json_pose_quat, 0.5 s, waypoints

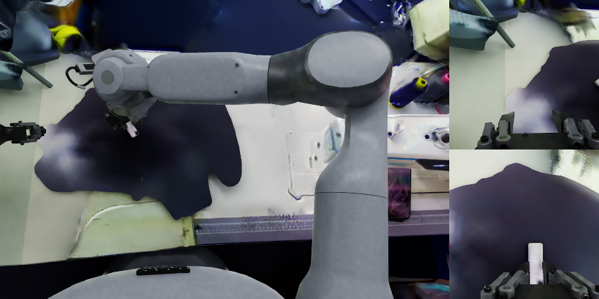R 445 91 33, 12 7 -99, 54 -84 0, 18. L 388 275 137, 38 -13 -91, -1 -99 13, 53. Camera 125 -7 846, 30 -16 -94, -5 -99 16
{"right": {"position": [0.445, 0.091, 0.033], "rotation": [0.018, -0.957, -0.284, -0.066], "gripper": 0.018}, "left": {"position": [0.388, 0.275, 0.137], "rotation": [0.066, 0.978, 0.010, 0.196], "gripper": 0.053}}

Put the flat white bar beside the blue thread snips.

{"right": {"position": [0.445, 0.092, 0.085], "rotation": [0.019, -0.956, -0.286, -0.064], "gripper": 0.000}, "left": {"position": [0.388, 0.275, 0.136], "rotation": [0.067, 0.978, 0.010, 0.196]}}
